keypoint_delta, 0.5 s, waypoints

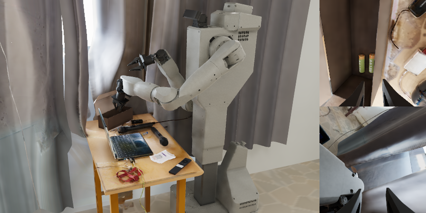R -184 444 1930, -92 31 -24, -38 -83 41, 31. L -280 745 1984, -23 95 23, 81 31 -49, 23. Camera 874, 0 34 94, 100 0 0

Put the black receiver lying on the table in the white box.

R500500500502504498498496502 L541498502511503493505500509
